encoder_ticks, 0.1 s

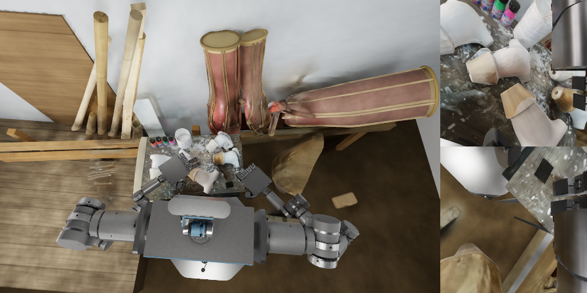R joints 114 -50 -146 -84 13 -12 20, 290 -213 108, 0 -7 -100, -100 -1 0, 70, tips -106 -37 152, -141 -109 150, -119 -130 152, -51 -80 42, -35 -101 41. L joints -68 -76 -67 91 -137 -33 -27, 320 157 171, 16 3 -99, 98 -17 15, 118, tips -106 28 156, -169 153 140, -147 176 141, -47 84 40, -28 103 42. Camera -24 -45 1450, 38 1 -92, 7 -100 2
3346,1483,384,1087,2196,1916,2272,70,-106,-37,152,-141,-109,150,-119,-130,152,-51,-80,42,-35,-101,41,1272,1184,1285,3081,490,1673,1741,118,-106,28,156,-169,153,140,-147,176,141,-47,84,40,-28,103,42

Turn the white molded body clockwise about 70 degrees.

3346,1483,384,1087,2196,1916,2272,69,-106,-37,152,-140,-108,150,-119,-130,151,-51,-80,42,-35,-101,41,1356,1296,1197,3218,484,1658,1651,124,-106,26,156,-172,157,138,-150,179,139,-47,84,40,-28,103,41
